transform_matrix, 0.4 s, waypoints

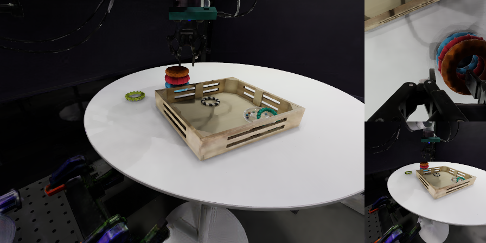R 644 182 96, -1 -1 -100, -79 61 1, 46. Camera 177 -329 267, 56 64 -52, 75 -66 -1
matrix: -0.612 -0.791 -0.014 0.644 -0.791 0.612 -0.009 0.182 0.015 0.005 -1.000 0.096; gripper: 0.046

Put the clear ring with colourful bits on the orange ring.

matrix: -0.592 -0.794 -0.137 0.629 -0.775 0.608 -0.173 0.017 0.221 0.003 -0.975 0.117
